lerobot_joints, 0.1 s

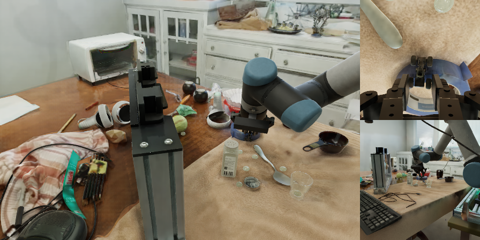R joints -187 -58 105 -155 -113 -129, 656 -44 53, 23 -43 -87, 88 47 1, 23. Camera 316 595 498, 63 -59 -51, -69 -72 -2
{"j1.pos": -187.0, "j2.pos": -57.8, "j3.pos": 105.2, "j4.pos": -155.5, "j5.pos": -113.4, "j6.pos": -128.6, "grip.pos": 27}

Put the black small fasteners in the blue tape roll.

{"j1.pos": -192.5, "j2.pos": -60.1, "j3.pos": 96.3, "j4.pos": -136.8, "j5.pos": -101.4, "j6.pos": -125.7, "grip.pos": 0}
